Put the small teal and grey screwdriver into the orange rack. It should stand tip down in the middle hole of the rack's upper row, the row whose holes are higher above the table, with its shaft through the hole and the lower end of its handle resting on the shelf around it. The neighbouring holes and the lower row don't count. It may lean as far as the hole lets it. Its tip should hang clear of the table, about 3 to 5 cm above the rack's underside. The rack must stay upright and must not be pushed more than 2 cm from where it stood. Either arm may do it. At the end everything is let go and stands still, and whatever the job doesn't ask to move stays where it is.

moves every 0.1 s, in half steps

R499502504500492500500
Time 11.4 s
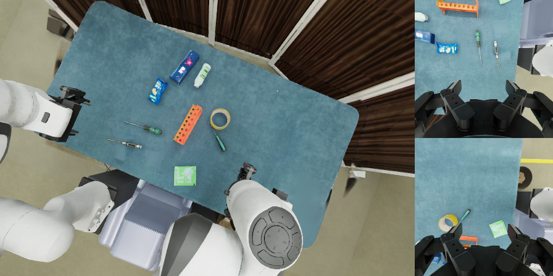C588 R522649223500600501461501408085e475566113 L407648274500600503460503408085e360566162

R501504506502484498500
R499508512503468497500
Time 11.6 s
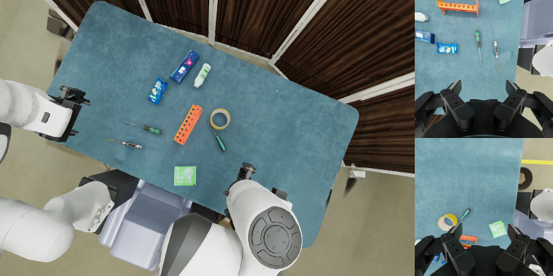C588 R522649223500600501465501406085e475566113 L407648274500600503460503408085e360566162

R500514518505456495500
R503520521505448495500
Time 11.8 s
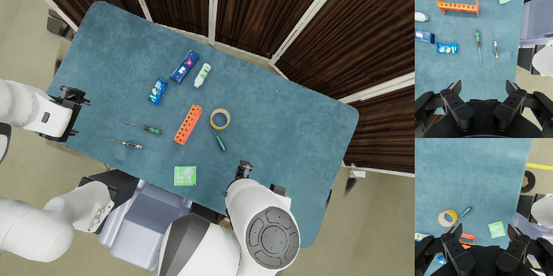C588 R521649225500600503475503403085e476566112 L407648274500600503460503408085e360566162

R505528522506446493500
R505534522504444493500
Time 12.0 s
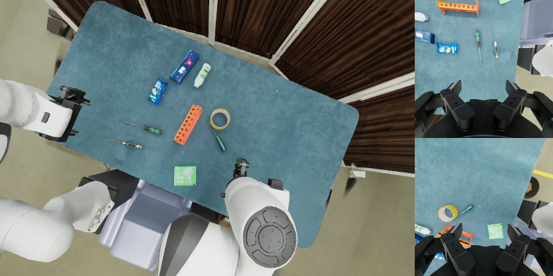C588 R521650227501600505487505401085e478566112 L407648274500600503460503408085e360566162

R505538522504444493500
R505540524504442493500
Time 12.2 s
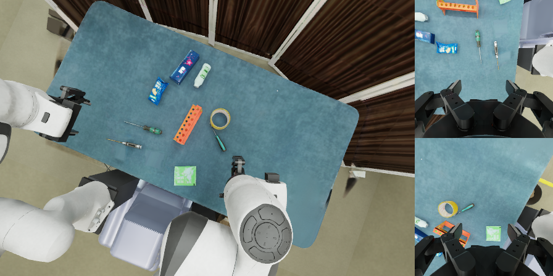C588 R521651228502600506501506400085e480566113 L407648274500600503460503408085e360566162

R505540524504442493500
R505542524504442493500
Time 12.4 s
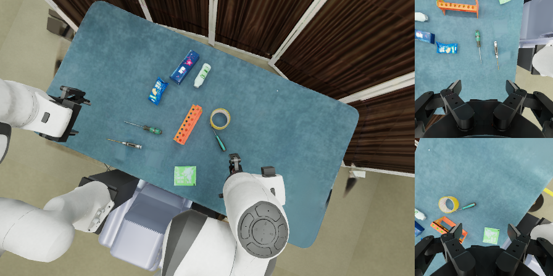C588 R521653230502600508515507401085e482565113 L407648274500600503460503408085e360566162

R505542524506442493500
R505544524506442493500
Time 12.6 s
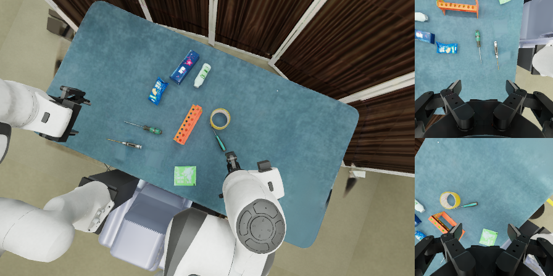C588 R521655232502600510529508405085e484565114 L407648274500600503460503408085e360566162

R505546524506442493500
R503548523504444493500
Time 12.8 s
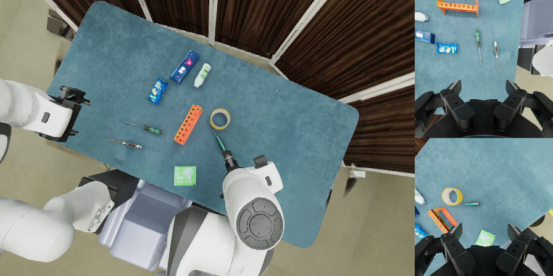C588 R521658234502599512542510410085e486564115 L407648274500600503460503408085e360566162

R503550523504444493500
R503552523504442493500
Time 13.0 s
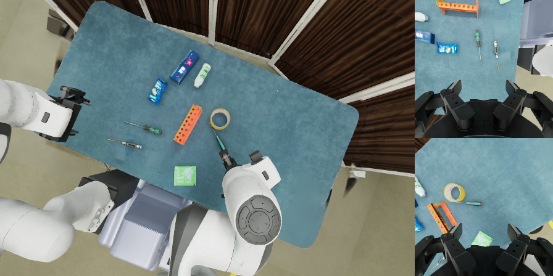C588 R521660236502599513554510416085e488563116 L407648274500600503460503408085e360566162

R503552523504442493500
R503554523504442493500
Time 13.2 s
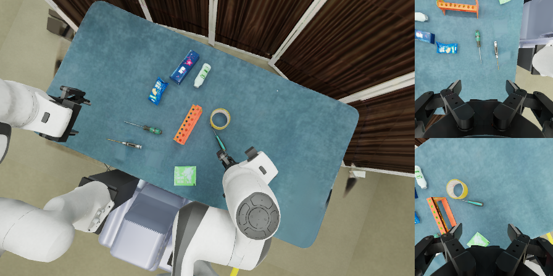C588 R521663237501599515565510425085e490563118 L407648274500600503460503408085e360566162

R503556523506442493500
R503558523506442493500
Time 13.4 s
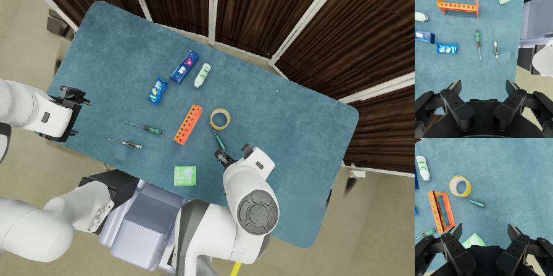C588 R521666239501599516573511432085e492562120 L407648274500600503460503408085e360566162

R503558521504442493500
R502560521504444491500
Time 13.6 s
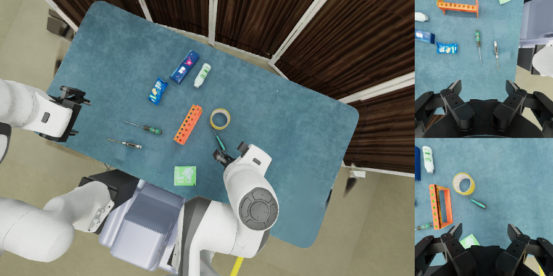C588 R521670241499598518584511446085e495561123 L407648274500600503460503408085e360566162

R502560521504444491500
R502562519504442491500
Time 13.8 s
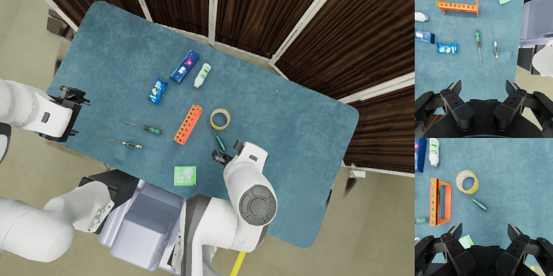C588 R521673242498598519590510458085e497561127 L407648274500600503460503408085e360566162

R502564519504442493500
R502566517506442493500
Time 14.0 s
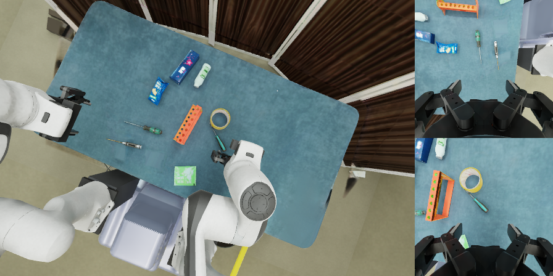C588 R521677244497598520595509472085e499560130 L407648274500600503460503408085e360566162

R502566517506444493500
R498568516506444493500
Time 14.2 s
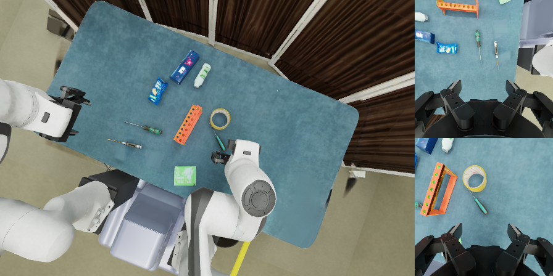C588 R521681245496598521599507486085e501559134 L407648274500600503460503408085e360566162

R497568516506444493500
R495568515505444495500
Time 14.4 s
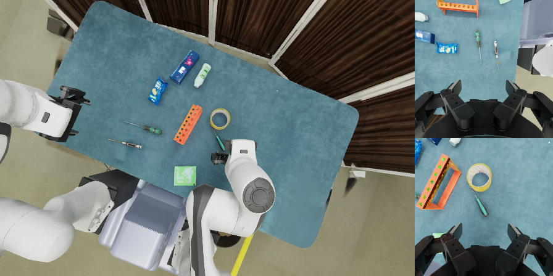C588 R521684245495597522600506496085e503559137 L407648274500600503460503408085e360566162

R497570514505444495500
R499568512504446493500
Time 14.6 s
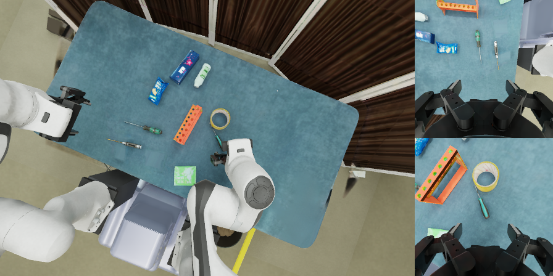C588 R520689246491597522599506514085e505559143 L407648274500600503460503408085e360566162

R501562513504452493500
R504552511504462493500
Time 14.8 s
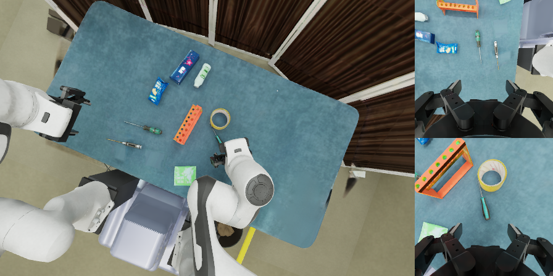C588 R519693247489597522597505526085e506559148 L407648274500600503460503408085e360566162

R506544511502468492500
R508536510502472492500
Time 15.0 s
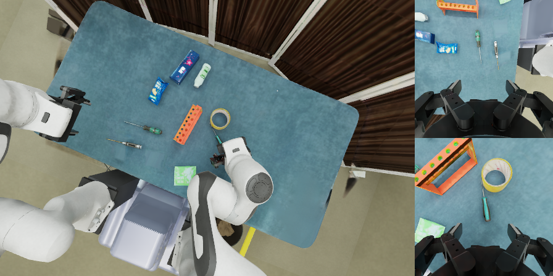C588 R519696247488597522594504533085e506559151 L407648274500600503460503408085e360566162

R508530510502476492500
R508528508502478492500
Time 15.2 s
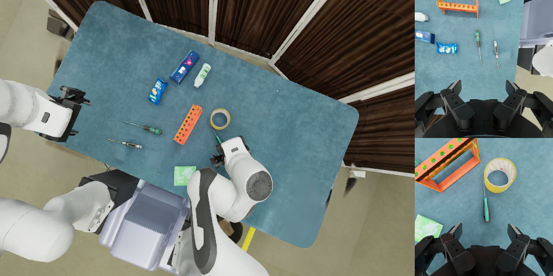C588 R519698248487597522592503539085e505560154 L407648274500600503460503408085e360566162

R509520506501486494500
R509520506501486494500
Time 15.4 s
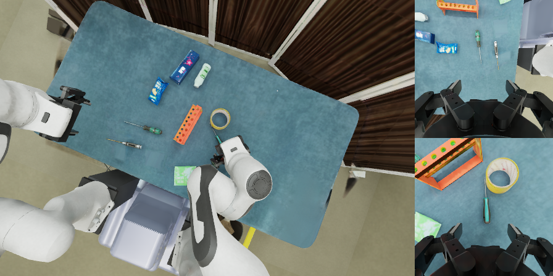C588 R519699248487597522591503542085e505560157 L407648274500600503460503408085e360566162

R509520504501484494500
R509520504501486494500
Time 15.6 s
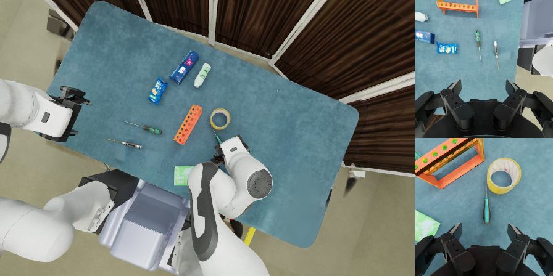C588 R519700248486597522590503544085e504560158 L407648274500600503460503408085e360566162

R509514504501490494500
R509510504501494494500
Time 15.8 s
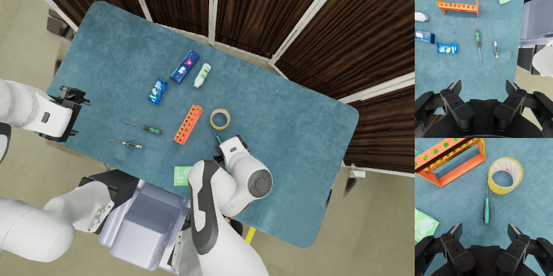C588 R519702248486597522588502547085e503560160 L407648274500600503460503408085e360566162

R508506502501496494500
R508504502
